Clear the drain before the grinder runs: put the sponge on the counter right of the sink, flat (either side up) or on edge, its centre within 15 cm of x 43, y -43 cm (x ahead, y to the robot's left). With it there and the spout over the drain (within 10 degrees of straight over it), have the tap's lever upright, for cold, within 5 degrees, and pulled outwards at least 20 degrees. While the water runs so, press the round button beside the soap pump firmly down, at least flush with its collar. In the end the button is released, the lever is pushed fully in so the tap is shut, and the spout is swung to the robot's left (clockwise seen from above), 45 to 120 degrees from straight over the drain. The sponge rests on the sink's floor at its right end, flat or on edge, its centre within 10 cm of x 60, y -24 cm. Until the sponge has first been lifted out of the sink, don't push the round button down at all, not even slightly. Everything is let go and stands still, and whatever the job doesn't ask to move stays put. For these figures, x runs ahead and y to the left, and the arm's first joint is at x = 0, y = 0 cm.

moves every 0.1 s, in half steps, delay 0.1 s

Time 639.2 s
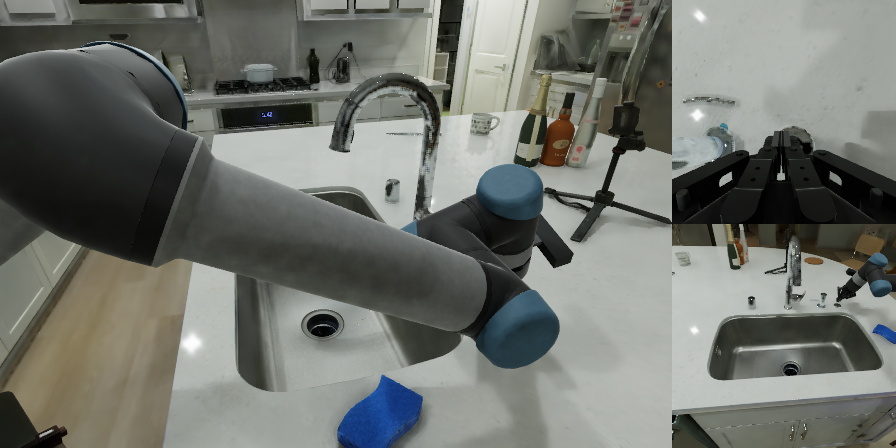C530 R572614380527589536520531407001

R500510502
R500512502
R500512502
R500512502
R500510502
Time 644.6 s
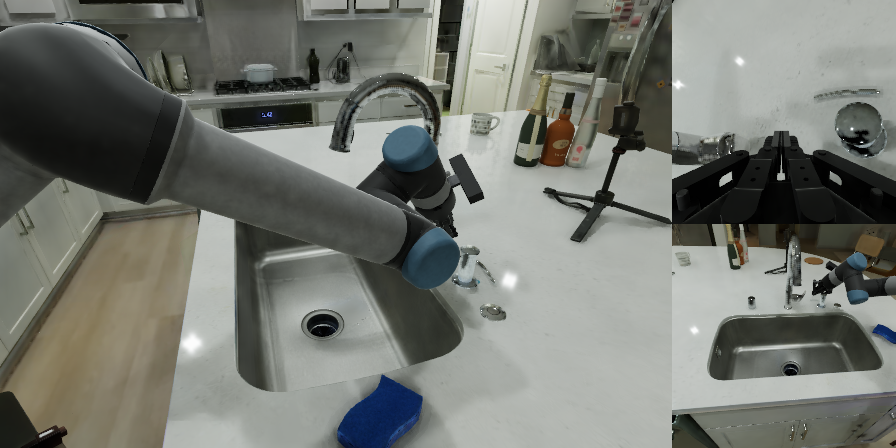C530 R557599420544576548519545413001

R496506532
R496500528
R494494525
R492494525
R493496521
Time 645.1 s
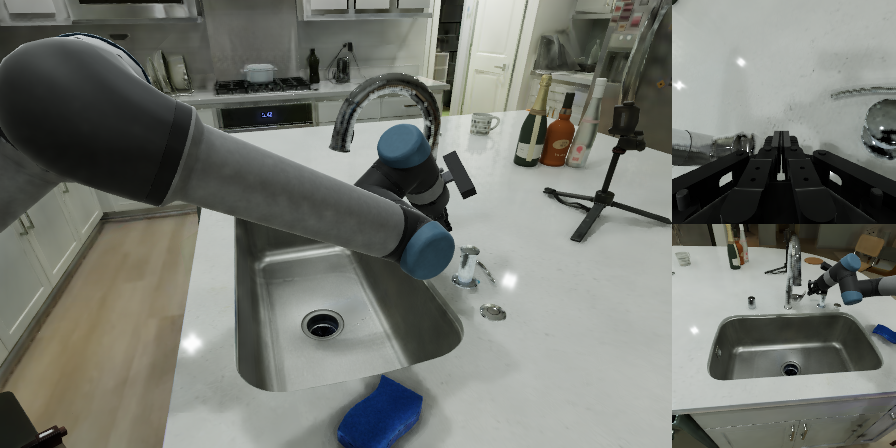C530 R556599426545575549519545413001

R493488523
R494478527
R492478527
R490482525
R489488519
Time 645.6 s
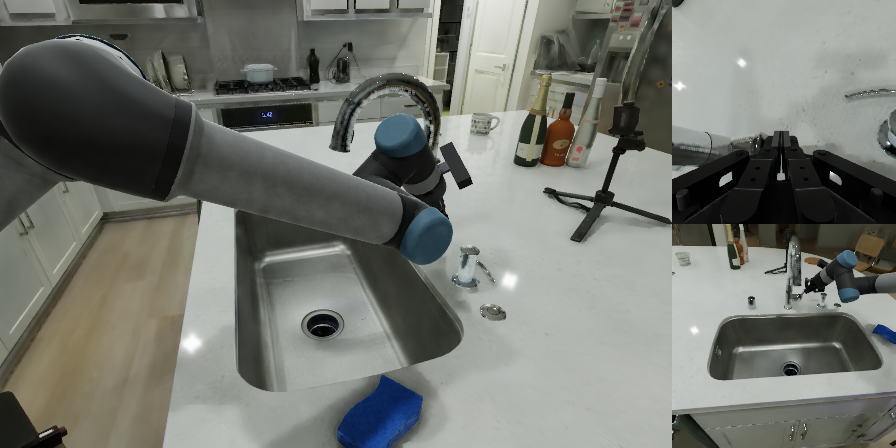C530 R556596430545575548519545413001

R490488517
R490492515
R490492513
R490492513
R490492513
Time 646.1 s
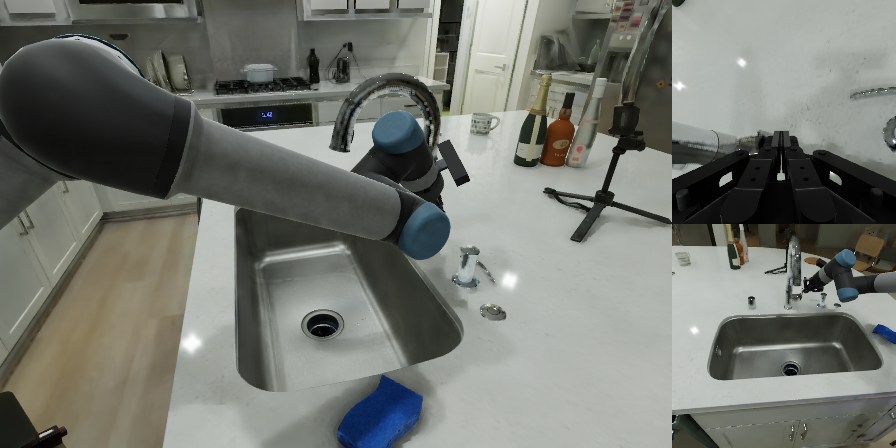C530 R555595431545575548519545413001

R488492514
R488492514
R488494514
R490494513
R490494513
R488494512
R488494512
R490494513
R490494513
R490494513
R489480492502498498499
R487468474
R470432472506496499499
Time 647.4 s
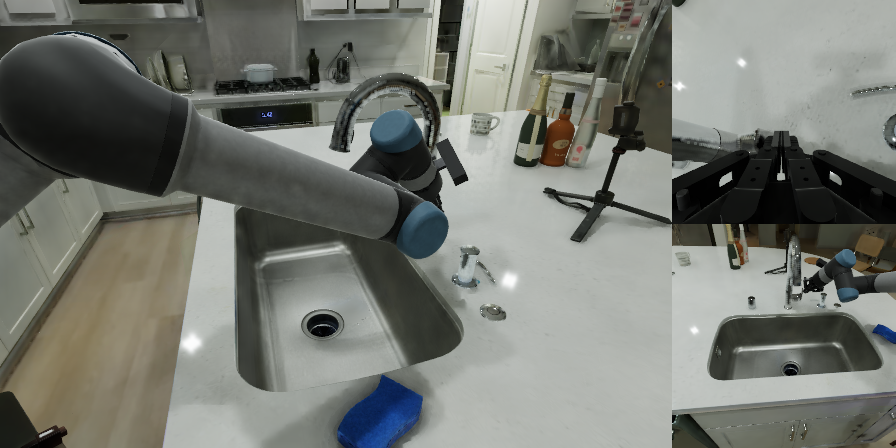C530 R554594430545575548519545413001

R456406482508496497499
R443384488509496495499
R443382486509498495499
R441380486509498495499
R441380486509498495499
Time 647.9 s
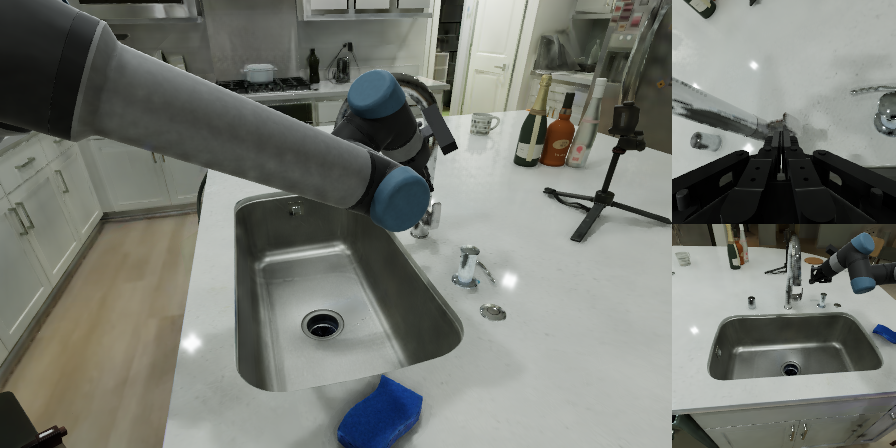C530 R544574426545571553522549416001

R441382486509496495499
R441382486508496497499
R441384490510496497499
R441382492510498497499
R443390520511498495499
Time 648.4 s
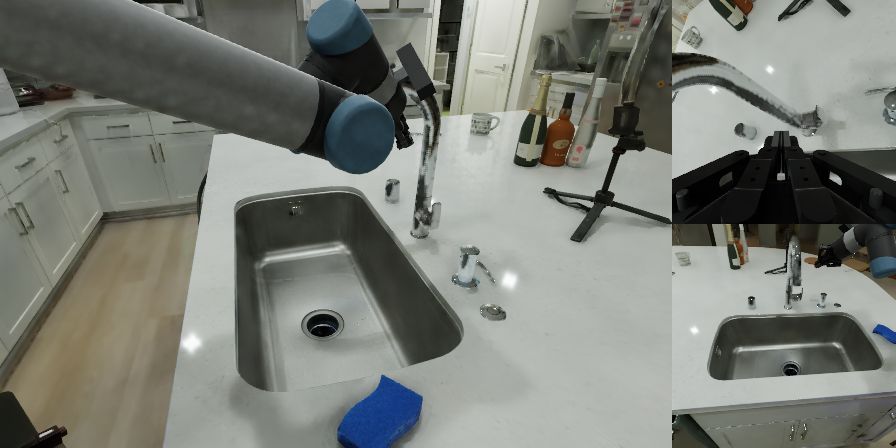C530 R529547423545566560526555421001

R445396545509498495499
R461432551506498497499
R473458537
R482480528
R482480530
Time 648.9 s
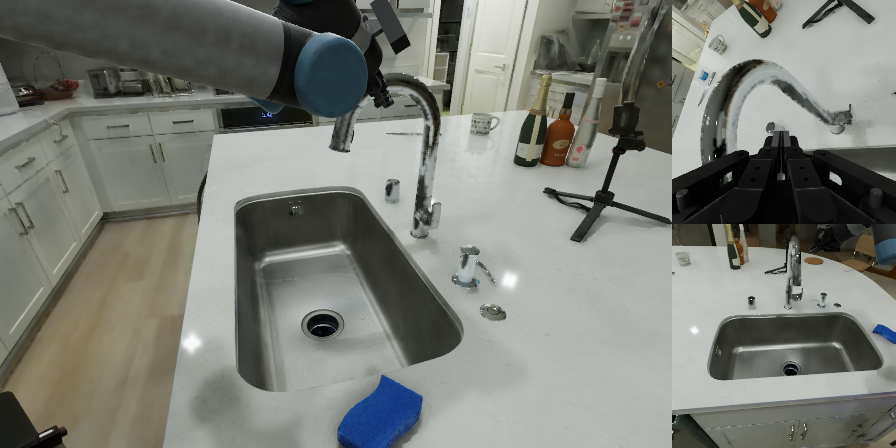C530 R521533431546562563527558423001

R482482530
R482484530
R487490518
R489494521502500498499
R488496525
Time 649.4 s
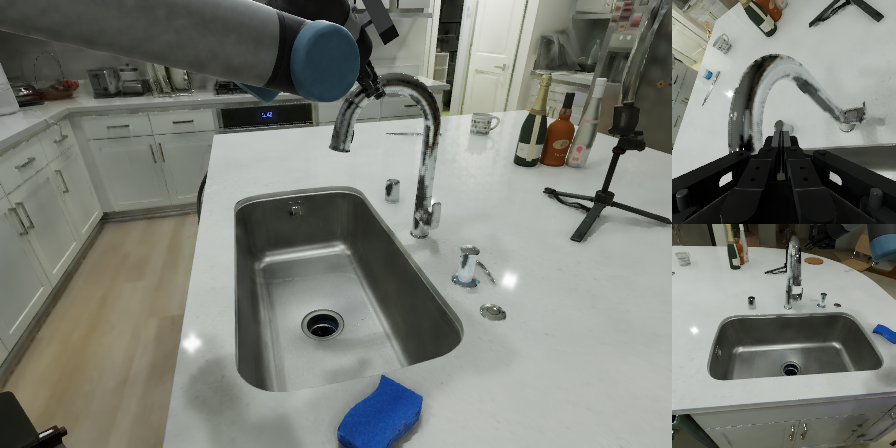C530 R519531435546562564527558423001

R485496534503500496499
R485496532
R485498534
R488498527502500498499
R490498529
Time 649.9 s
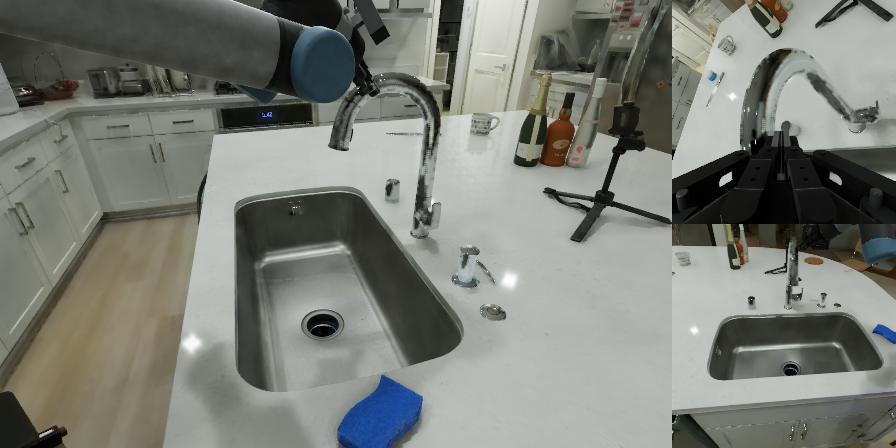C530 R516531442547560564528559424001

R492498531505500497499
R489498537505502497499
R489498537505502495499
R489498539503500494499
R492496531
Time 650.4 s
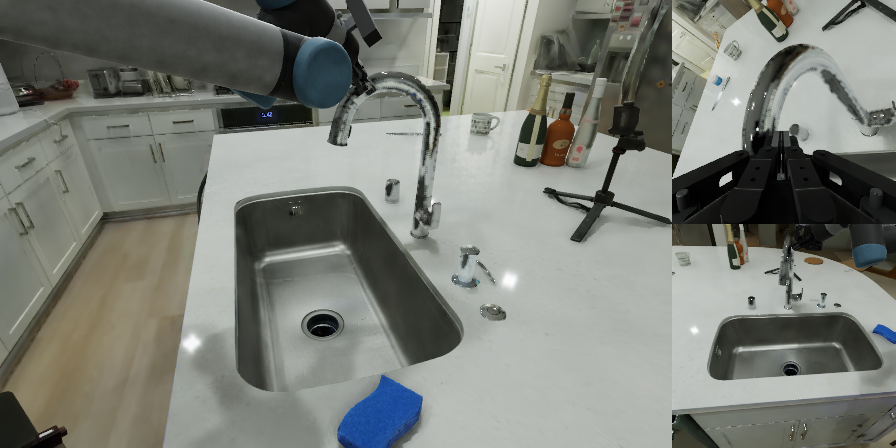C530 R515531448550557565529560425001

R494496531503500496499
R495496534505502497499
R494496540505502497499
R497496538505500497499
R497496538505500495499
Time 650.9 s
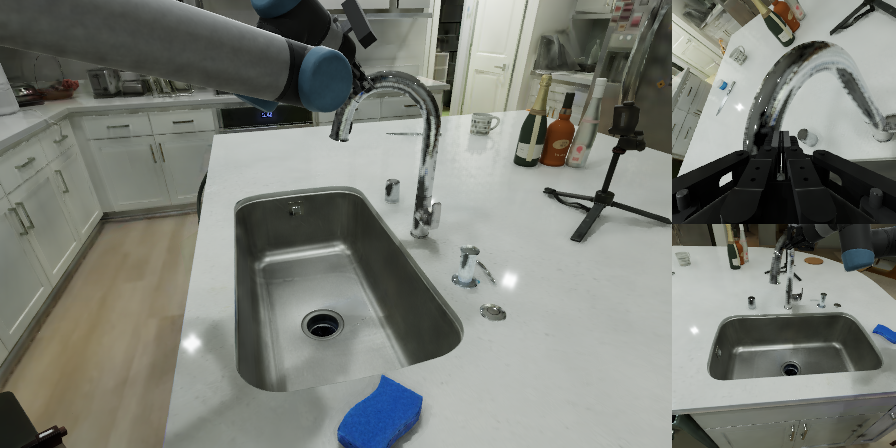C530 R515531455552554566530561426001

R496496532
R498496530
R500496532503500496499
R503496539505500495499
R503496537505502495499
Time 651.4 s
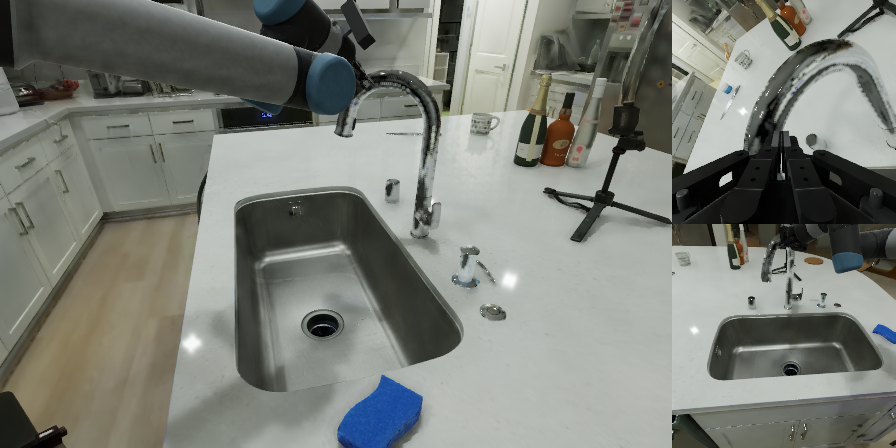C530 R516531462555551567532561428001

R503496537505500497499
R500496530
R502496531503500496499
R504496531503502494499
R507496535505502495499
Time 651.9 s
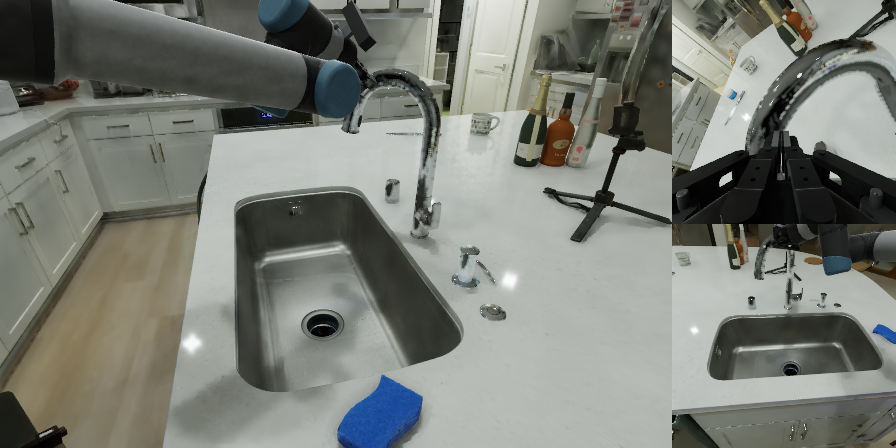C530 R518531467556548567533562429001

R507496535505500495499
R507496537
R504498529503500496499
R486484502
R469468475
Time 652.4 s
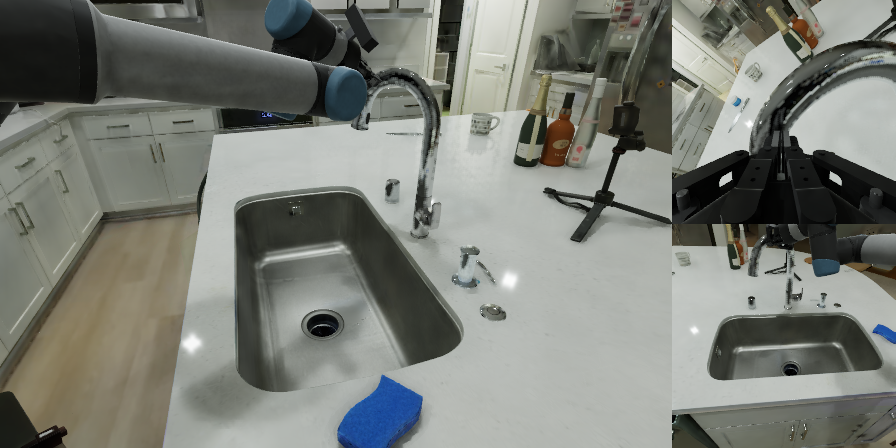C530 R520531473559544568534563430001

R450444451500500500540
R444430438500500500540
R460448454502500498540
R483472479502500498540
R498492498500500498540
